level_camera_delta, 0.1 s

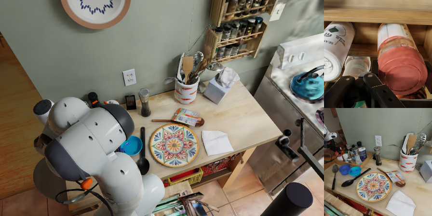R -460 1000 584, -5 98 18, -94 2 -35, 56. Camera 1126, 0 79 61, 100 0 0

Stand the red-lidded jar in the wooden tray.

R497514504501500503486
